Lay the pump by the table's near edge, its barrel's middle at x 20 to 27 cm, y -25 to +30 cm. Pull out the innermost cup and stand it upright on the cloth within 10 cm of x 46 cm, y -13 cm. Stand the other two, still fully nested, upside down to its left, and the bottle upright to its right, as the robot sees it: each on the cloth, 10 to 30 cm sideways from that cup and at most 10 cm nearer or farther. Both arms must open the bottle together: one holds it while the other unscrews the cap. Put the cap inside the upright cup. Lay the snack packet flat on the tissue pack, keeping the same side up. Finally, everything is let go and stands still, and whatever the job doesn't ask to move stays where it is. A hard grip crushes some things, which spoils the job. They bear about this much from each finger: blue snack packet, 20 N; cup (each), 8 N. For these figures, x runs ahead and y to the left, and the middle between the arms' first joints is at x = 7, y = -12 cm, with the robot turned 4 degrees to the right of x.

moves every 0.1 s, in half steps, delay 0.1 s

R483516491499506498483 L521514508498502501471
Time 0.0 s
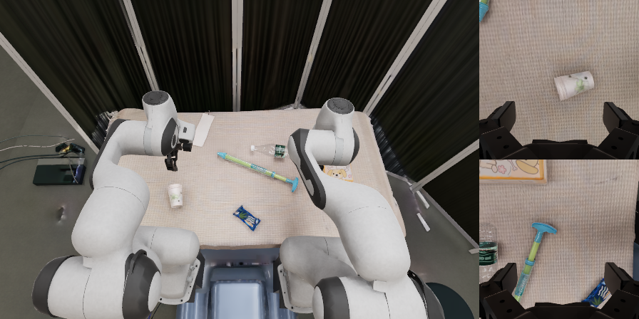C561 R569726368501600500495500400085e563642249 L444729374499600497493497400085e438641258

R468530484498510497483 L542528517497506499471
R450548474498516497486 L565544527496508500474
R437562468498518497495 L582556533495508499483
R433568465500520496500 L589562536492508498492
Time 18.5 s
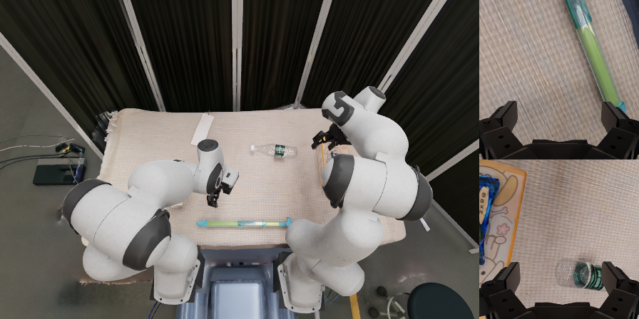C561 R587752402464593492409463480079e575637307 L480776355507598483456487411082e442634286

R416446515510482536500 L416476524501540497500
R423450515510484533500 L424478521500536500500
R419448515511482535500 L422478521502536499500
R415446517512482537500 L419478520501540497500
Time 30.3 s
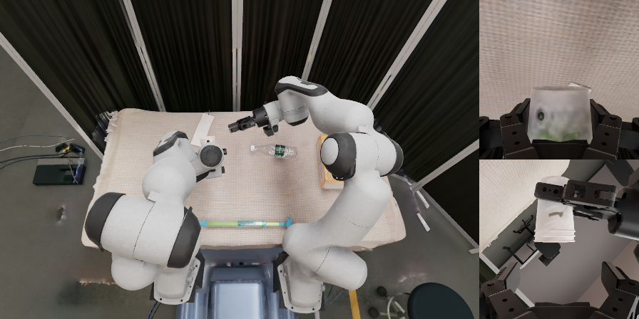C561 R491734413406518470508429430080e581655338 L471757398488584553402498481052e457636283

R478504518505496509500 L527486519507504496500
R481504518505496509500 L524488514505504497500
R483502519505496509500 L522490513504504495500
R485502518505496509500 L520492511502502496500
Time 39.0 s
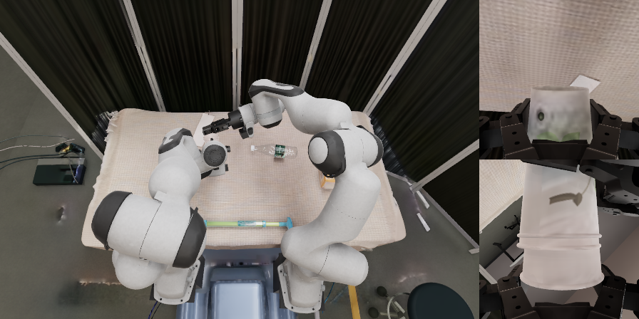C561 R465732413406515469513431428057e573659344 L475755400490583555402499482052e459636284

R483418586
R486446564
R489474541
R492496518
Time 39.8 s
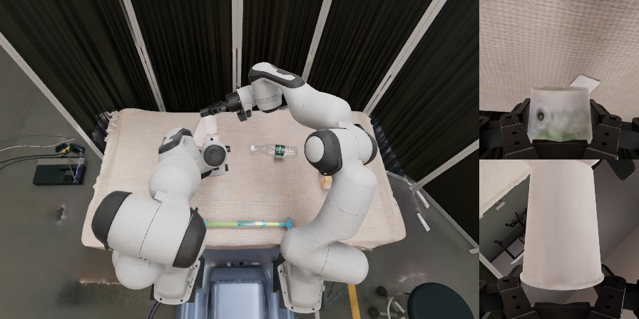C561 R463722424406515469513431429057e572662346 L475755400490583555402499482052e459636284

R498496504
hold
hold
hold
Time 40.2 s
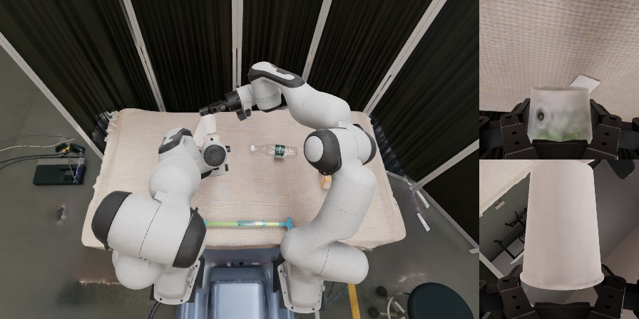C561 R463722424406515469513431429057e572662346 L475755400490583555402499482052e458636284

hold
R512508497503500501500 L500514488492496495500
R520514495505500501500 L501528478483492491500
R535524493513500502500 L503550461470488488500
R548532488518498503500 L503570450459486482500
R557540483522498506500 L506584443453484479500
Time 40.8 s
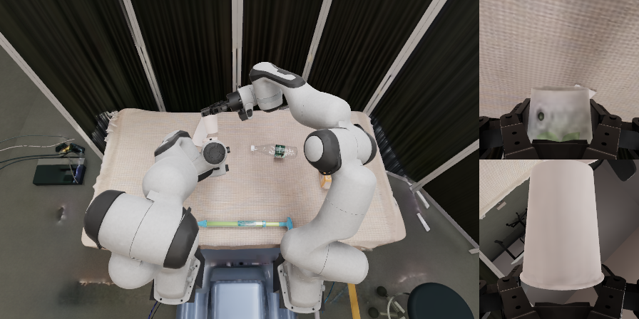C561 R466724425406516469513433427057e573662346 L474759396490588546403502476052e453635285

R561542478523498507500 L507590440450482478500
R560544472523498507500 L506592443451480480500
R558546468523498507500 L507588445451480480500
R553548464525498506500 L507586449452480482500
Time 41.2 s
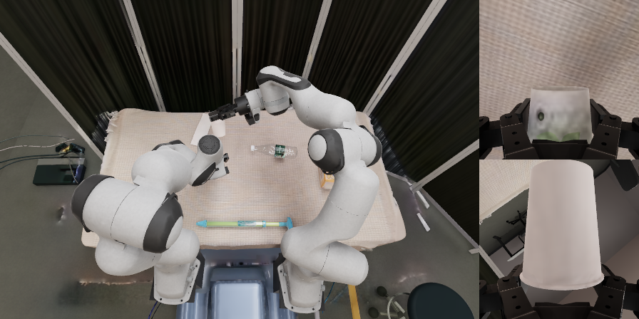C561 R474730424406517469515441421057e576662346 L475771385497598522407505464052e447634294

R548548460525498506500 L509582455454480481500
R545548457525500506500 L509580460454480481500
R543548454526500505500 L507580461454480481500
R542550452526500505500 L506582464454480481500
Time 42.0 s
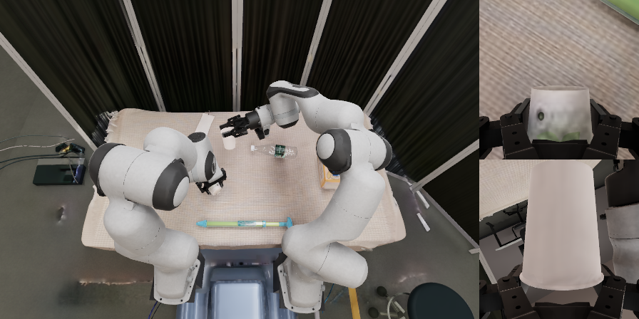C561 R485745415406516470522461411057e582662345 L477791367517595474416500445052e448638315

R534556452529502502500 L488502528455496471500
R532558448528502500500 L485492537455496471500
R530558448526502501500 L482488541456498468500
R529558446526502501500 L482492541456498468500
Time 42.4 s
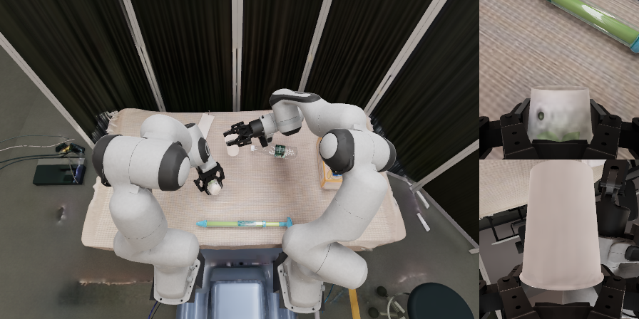C561 R488752410406517471523472407057e584662344 L476788368531583453417500444052e446641326

R526558445526502501500 L482496541454498469500
R523558445526502501500 L479500540454498469500
R519558445526504501500 L478504541452498470500
R516558444524504502500 L474506543452498470500
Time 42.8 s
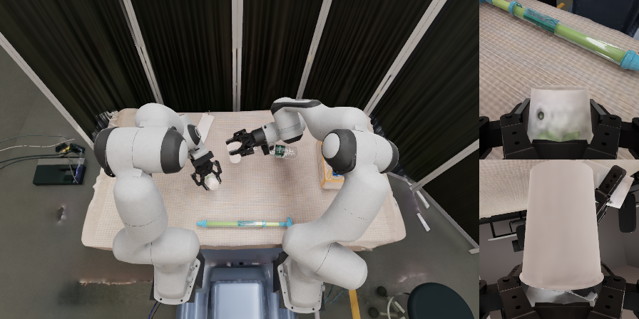C561 R491760403406519472525482405057e585663344 L475783371543564436417500444052e442648337

R511556445524504502500 L473510544452498470500
R507556445523504503500 L469514546452498470500
R505554446524506505500 L467516547453498467500e461626616
R504540460516506504500 L471522541466500478500e470602587
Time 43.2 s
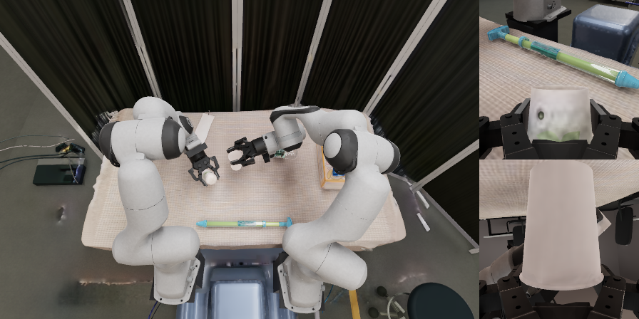C561 R491768396406521472527492404057e586663344 L473780375552540424417500444052e438659350

R505540469514508504500 L471526541469500479500
R505538476511508503500e506506503 L473524537470500481500
R504540479511508503500e505508504 L472518535471498482500
R504532484508508502500 L473522530478498487500
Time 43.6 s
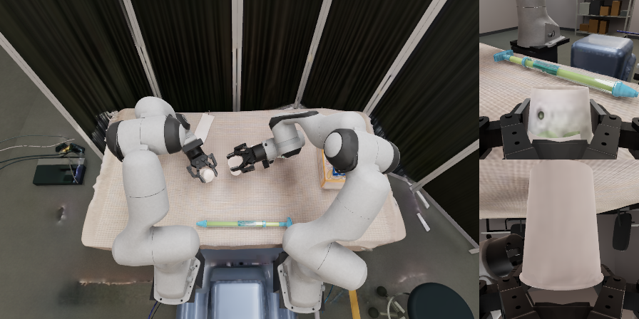C561 R492772392406520473527497404057e587665345 L471780378554522419417501445052e435670360

R502532487507508500500 L474522527481498491500
R499532491506508499500 L476520523482498492500
R500532493506506499500 L478518522483498491500
R499532494503506498500 L478520522482498492500
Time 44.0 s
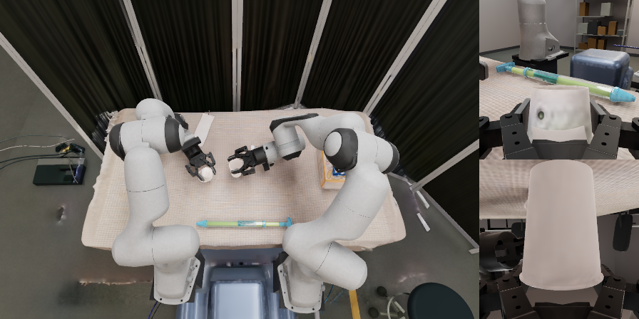C561 R492775391406520473527498404057e588667346 L469780380555513417417501445052e433678364

R500532496503506498500 L478520522482498492500
R498532497506506499500 L478522522482496492500
R499528498506506499500 L482522520485496495500
R498520501506506499500 L484522516487496498500
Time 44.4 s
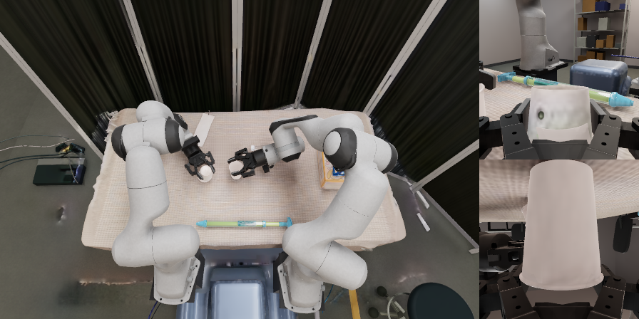C561 R492778390406520474527498404057e588668348 L468781382555504417417502445052e431683367

R499516503504506500500 L485520514491498501500
R499512503504506500500 L486516511493498504500
R499512503506506499500 L487514510495498503500
R499510503506506499500 L486514508494498506500
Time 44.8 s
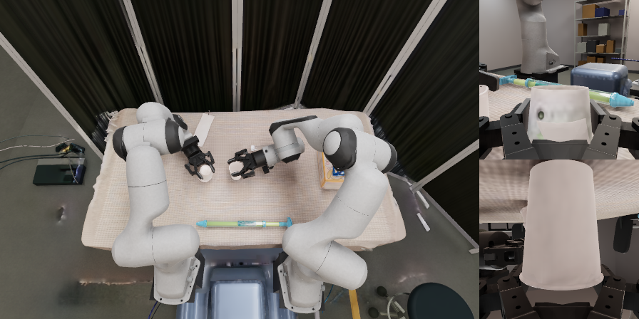C561 R492779390406520474526498404057e588669348 L468781383556503417417503444052e430686368

R498508501504504500500 L487514505495498503500
R499506498 L488512503
R500504496 L490508499
R501504495 L494504497
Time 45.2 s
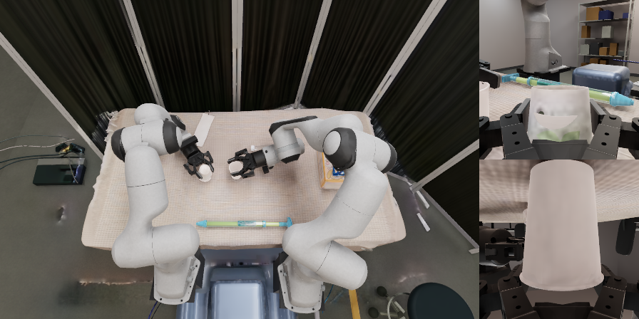C561 R492780391405520476525500403057e588669348 L466783384558501418418500442052e428688368

R501504495
R501504495
R502504496
R502502496
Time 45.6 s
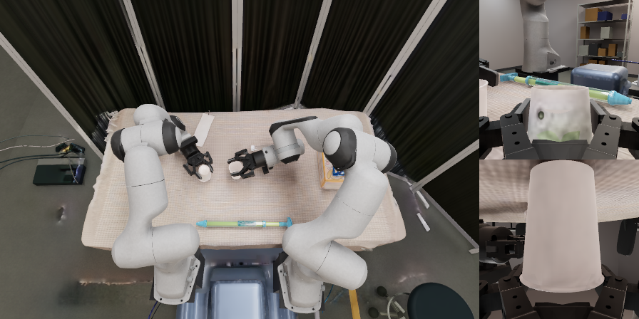C561 R492780391405520476524501403057e588669348 L466783384556501417417500444052e428689368

R502502496
R502500496
R501500497
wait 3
R502498499499500498528 L501498497501500502520
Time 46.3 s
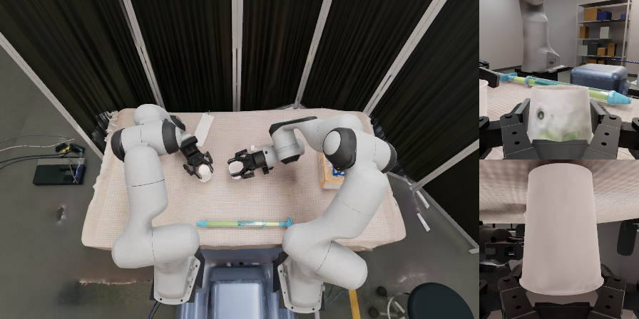C561 R492780391405520476524500403057e588669348 L466783384556501417417500444052e428689368

R502498499499500498528 L501498497501500502520
R501498497500500500525 L501498497501500502517
R501492502500500500516 L501500497501500502509
R500492504501500502508
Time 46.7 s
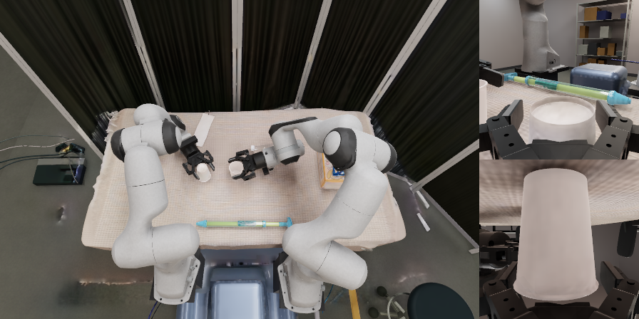C561 R492781390405521476524500403085e588669348 L466783384556501417417500444072e428689368

R500492504
R500492504
R500492504
R500492504
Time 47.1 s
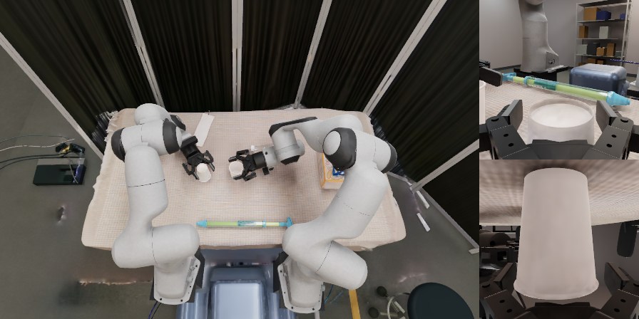C561 R492781390405522476524500403085e588669348 L466783383556501417417500444072e428688368

R499494503
R498494501
R498496501
R517476506 L498478508
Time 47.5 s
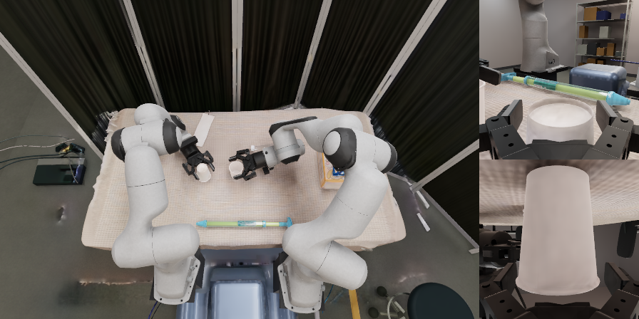C561 R492781390405521476524500403085e588668347 L466783383556502417417499444072e429688368

R539456512 L492454514
R565434524498502489500 L492416521505500501500
R587420533497502476500 L490386527508502502500
R587424533496502461500 L504392519519506505500
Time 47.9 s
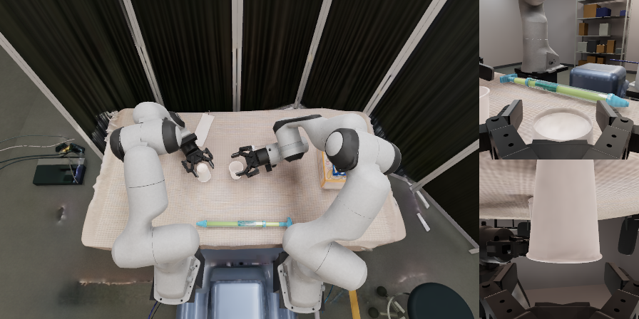C561 R498773395405522478523501403085e587663343 L465776386555505417417501445072e429683366

R576434527495502447500 L518410508528510509500
R563450521493504441500 L532436495535514512500
R559462517493504437500 L540456486540516513500
R557480518495506436500 L543466482542518512500
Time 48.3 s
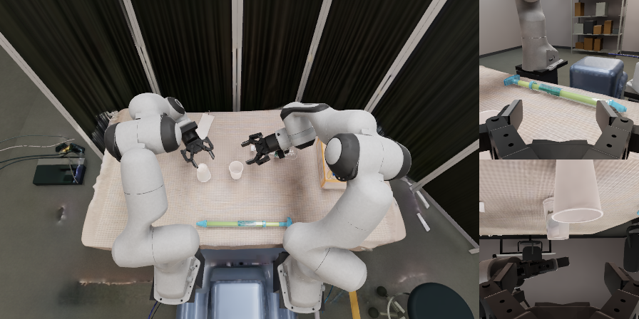C561 R509763402412542479520495402085e582652333 L469764389551521417414505449072e433670359

R556488520495506436500 L538470482543518510500
R556496525495508436500 L534470482543518510500
R558498531495510436500 L530470484543516510500
R559498537497510437500 L530470484546516510500
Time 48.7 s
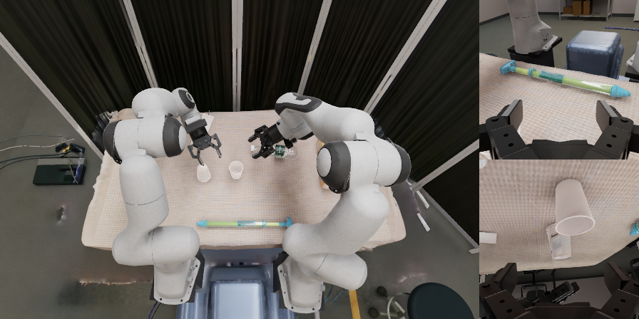C561 R516760405428567480516487402085e575645324 L475759388542542420410510458072e439657349

R558496543498510438500 L530470484546516510500
R557498545498510441500 L530468484546518510500
R556500548498510441500 L530468484544518511500
R555502551499512443500 L530468487544518511500
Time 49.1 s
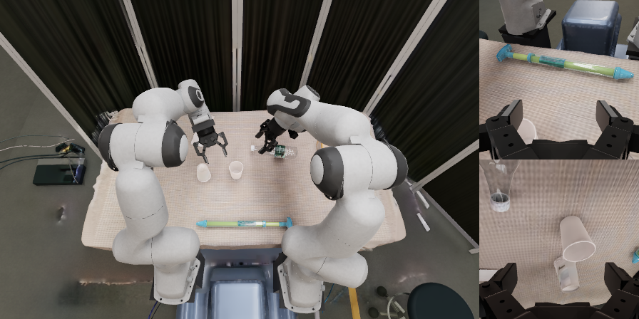C561 R525759410451585480509482402085e570642321 L481755388533562429406513467072e443647337

R554504552499512443500 L531468489545518513500
R552508553500512442500 L531470489545518513500
R550510554499512443500 L531468489545516513500
R549518555500510444500 L532468491545516513500
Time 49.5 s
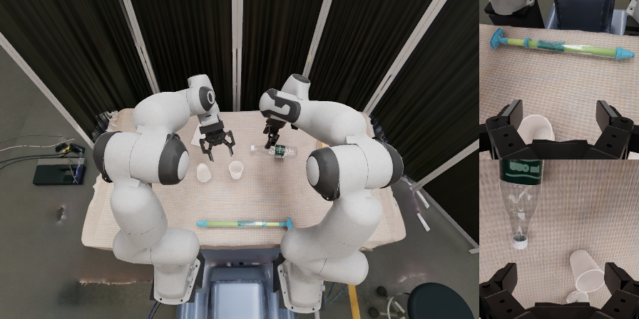C561 R534758415477596482499481402085e568643322 L487750387524578442403514479072e446640323

R549526555498510445500 L530468492545514513500
R550536554496512446500 L530468492544514516500
R548540553496512449500 L528470493541512515500
R534536545496510461500 L521478492530508512500
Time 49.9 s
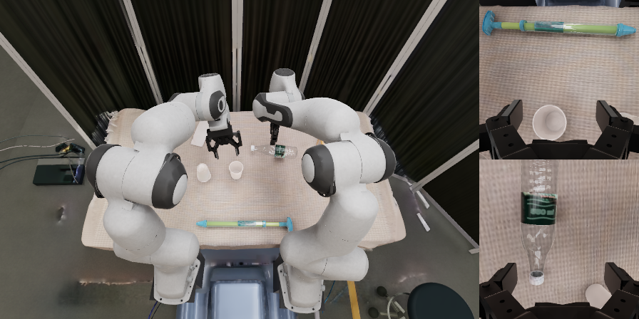C561 R542760420503598482491482402085e566645327 L492745387515590460401512490072e447636310

R524538537497508472500 L515484494524506509500
R517538529499506479500 L508490498518504508500
R519538524500506484500 L505494501514502508500
R517534520499504487500 L506494503511500507500
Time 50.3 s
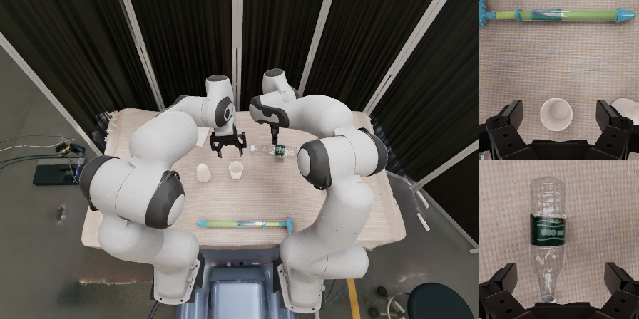C561 R545765423514597481487482402085e565648332 L495742386511595470401510496072e447635302

R514532520500504488500 L509494504511500507500
R511528519500504488500 L511494503510500506500
R508528518502504487500 L510494501509500507500
R507528519502504487500 L510494501509500507500
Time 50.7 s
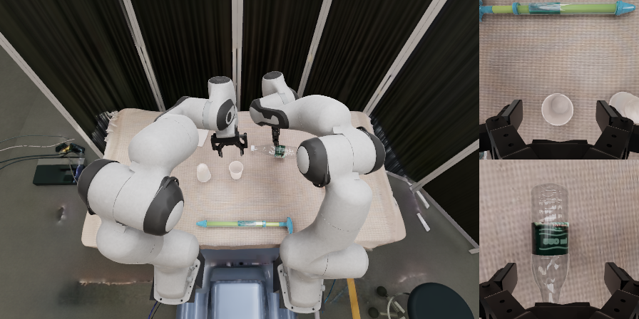C561 R547768423517596480486482403085e565650334 L496742386510596474400509497072e447634299

R506524518501504490500 L508494502509500507500
R504520519502504492500 L505496501506500506500
R504516519501502495500 L504498502503498505500
R501512518501502495500 L504498502
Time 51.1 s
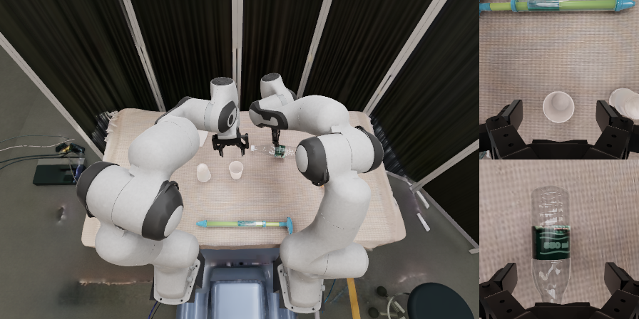C561 R548770423519596479485482403085e565651335 L496741385508597477400508499072e447634298

R501510518501502495500 L504500502
R501510518501502495500 L504500502
R500510516501502495500 L504500502
R499510514 L502500503
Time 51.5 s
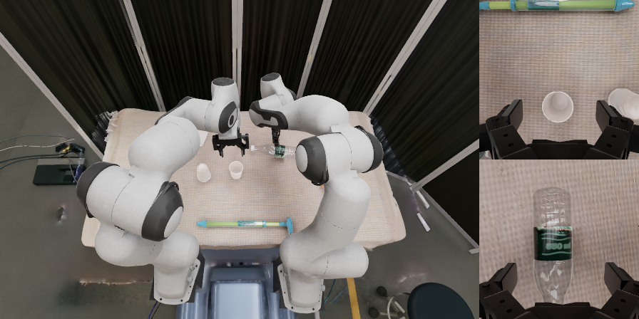C561 R548770424520596480485483403085e565651336 L496741385507597477400507498072e447634298

R499508510 L500500504
R500504504 L500500504
L500500504
L500498504
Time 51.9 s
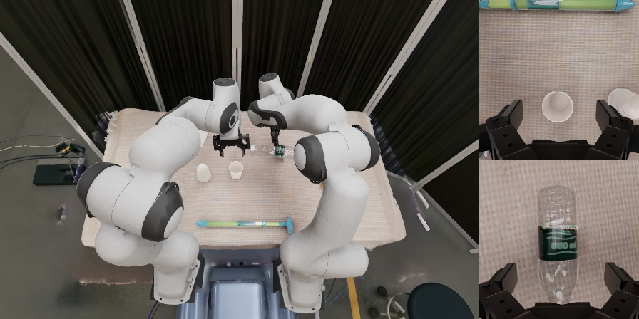C561 R548772425521596480484483403085e564653337 L497741385506597478400506497072e447634298

R502496499 L500498504
L500498504
hold
hold
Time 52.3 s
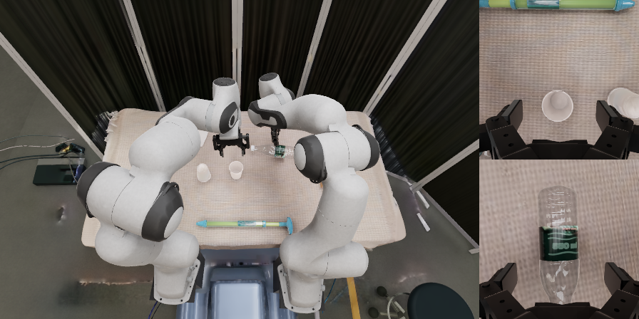C561 R548771426521596480484483403085e564653337 L496741386507597478400506497072e447634298

hold
hold
hold
hold
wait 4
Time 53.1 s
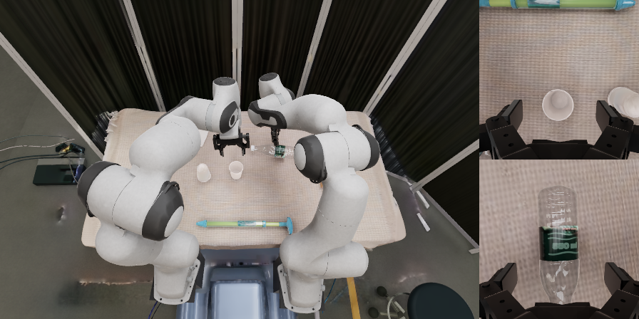C561 R548771426521596480484483403085e564653337 L497741386507597478400506497072e447634298

hold
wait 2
R508522493
R516544488500496500500
R523572484
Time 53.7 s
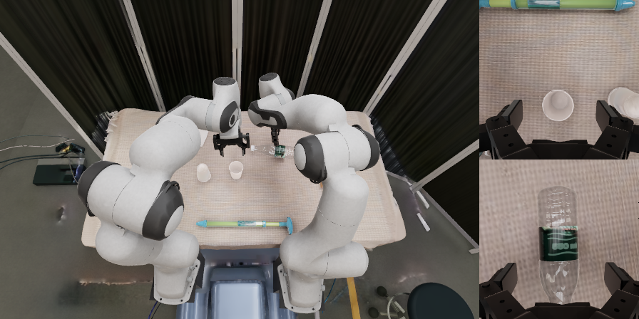C561 R548772425522595479484483403085e564653338 L497741386507597477400506497072e447634298

R524590486
R522596490502496503500
R514578496
R510568501
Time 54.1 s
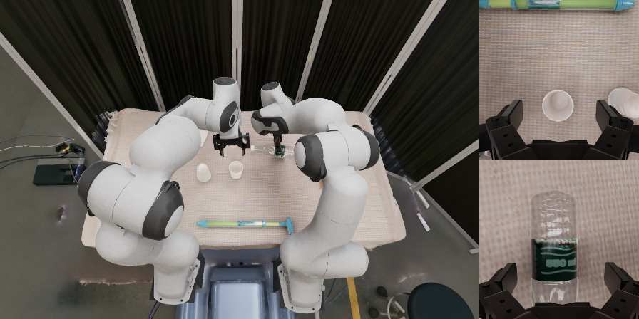C561 R552783421523595479486482403085e565654339 L497741386507597477400506497072e447634298

R506556503
R505552504
R505548504
R505546504
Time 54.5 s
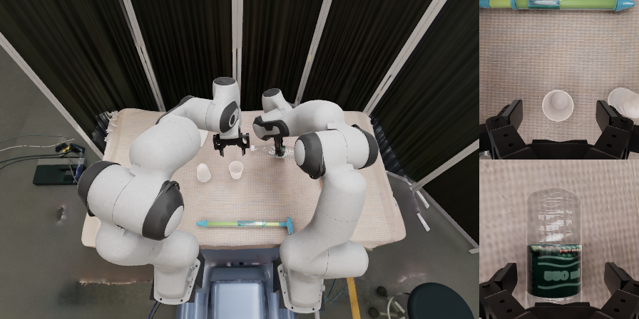C561 R553788420523595479487482403085e566656341 L497741386507597477400506497072e447634298

R503536505
R501534506
R501534506
R501536506
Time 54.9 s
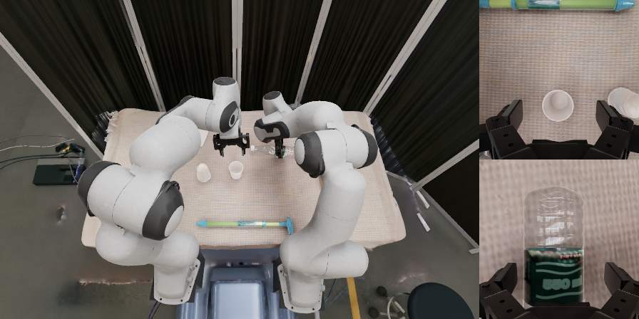C561 R554791420523595479487482403085e566657342 L497741386507597477400506497072e447634298

R503538505
R501534506
R500530507
R498524508
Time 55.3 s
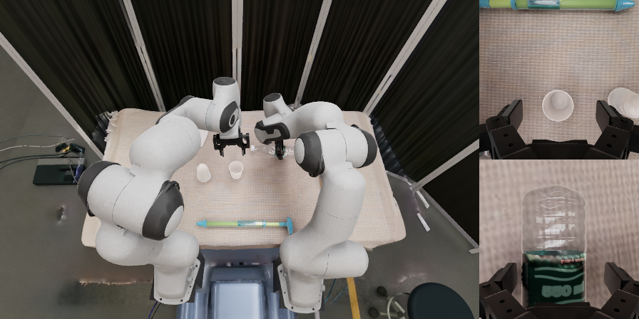C561 R555794419523595479487482403085e566658343 L497741386507597477400506497072e447634298

R498520508
R498518508
R498518508
R499518505
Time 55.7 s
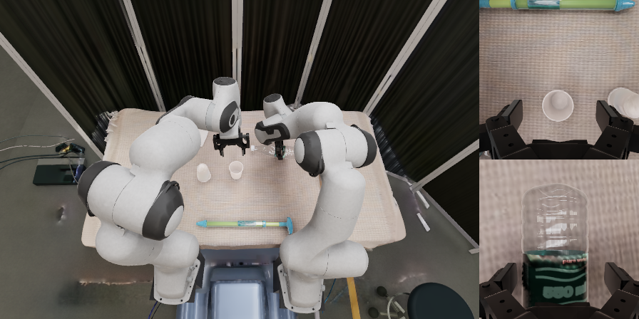C561 R555794420522595480487483402085e566659344 L497741386507597477400506497072e447634298

R500514504
R501508502
hold
R501496502
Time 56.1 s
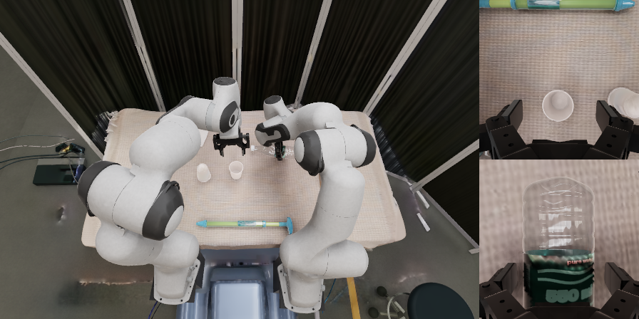C561 R555797420521596480486483402085e566660345 L497741386507597477400506497072e447634298

R499496503
R499496503
R498496501
R498496501
R498496501
R498496501
R498496501
R498496501
R498496501
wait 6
R501498497499500498460
R501498497499500498460
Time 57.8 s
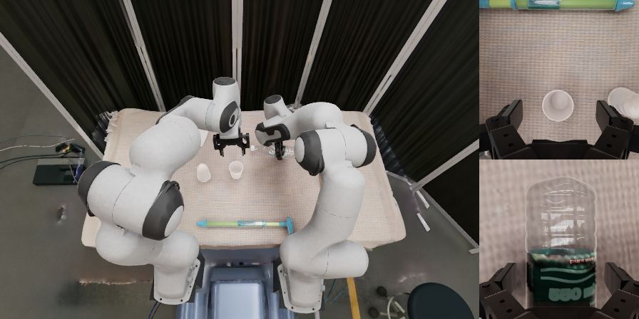C561 R554796421521596481486483402082e566660345 L497741386507597477400506497072e447634298

R501500497499500498460
R501500497499500498460
R502500499500500500460
R502500499500500500460
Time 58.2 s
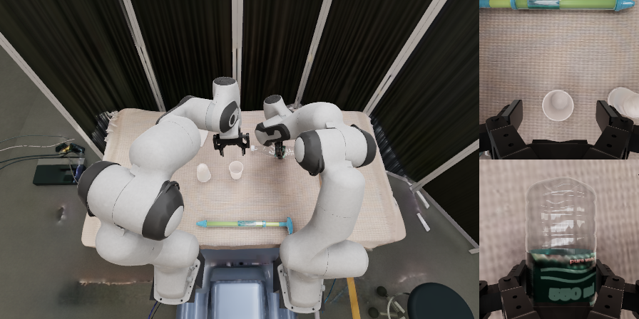C561 R554796421521596481486483402058e566659344 L497741386507597477400506497072e447634298

R502500499500500500460
R502500499500500500460
hold
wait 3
R497474502 L506500499502500499480
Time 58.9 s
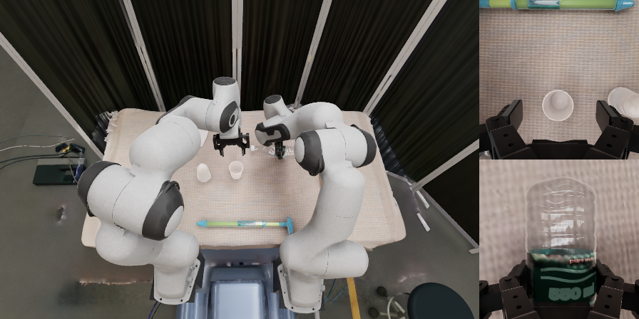C561 R554796421522596481486483402058e566659344 L497741386507597477400506497072e447634298

R492446507 L512498500503502501480
R486418508499498503490 L519496501504502500483
R480400509498498508490 L526494501505502501492
R475394508496496514490 L533494501505502501500
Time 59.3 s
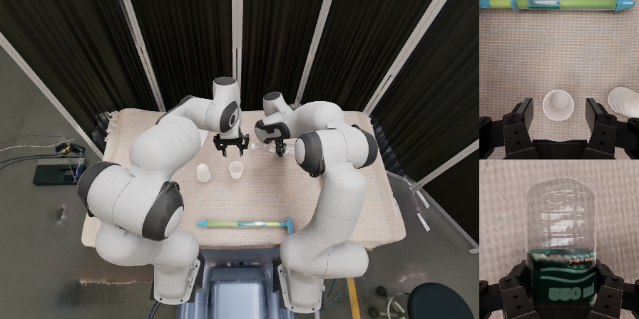C561 R554788422523596481486484402058e566656341 L497740386506597478400506498051e447634298

R480420505496496514490 L530496503
R478428499495492526490 L535494505507500500500
R474434492491486540490 L541494506508500502500
R472436488488484551490 L548492507509498504500
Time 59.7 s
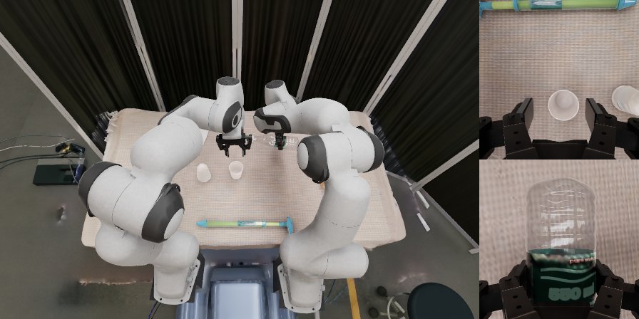C561 R551775422515597480490481402058e567651335 L500739385506598479400506500051e448634297

R474434487489482553490 L552492506511498503500
R472440484490480554490 L553492508511498503500
R467448480491480556490 L554494510511498503500
R462460476491480556490 L553494511511498503500
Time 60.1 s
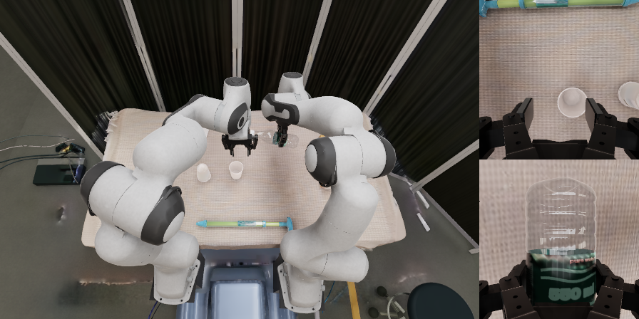C561 R549766419492596475503475403058e571648331 L506737385505598482400505502051e448634297

R463470473491480556490 L553494511511498503500
R464476470491480556490 L554496512508498502500
R464480470492480558490 L555496511508498502500
R464484470492480558490 L556498513508498502500
